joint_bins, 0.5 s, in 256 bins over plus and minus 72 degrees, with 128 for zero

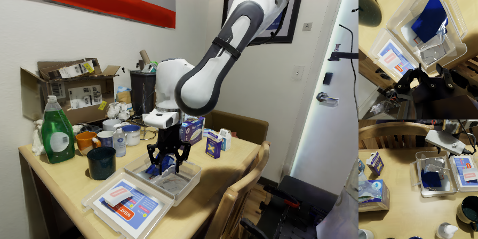R joints -26 19 37 -138 -20 150 -121, 468 121 100, -4 3 -100, -54 -84 0, 54. Camera 127 490 451, 61 -73 -32, -76 -65 5

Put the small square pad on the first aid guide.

125 126 128 124 125 130 119 154
